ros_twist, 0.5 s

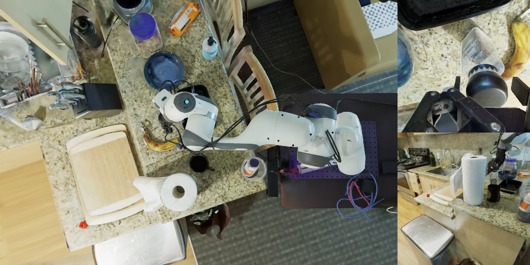R 758 -96 145, 28 0 -96, 0 100 0, 73. Camera 620 136 1557, 0 -12 -99, -100 -1 1

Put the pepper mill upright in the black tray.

twist: {linear: {x: 0.000, y: 0.000, z: 0.000}, angular: {x: 0.00, y: 0.00, z: -0.01}}
gripper: {position: 0.014}
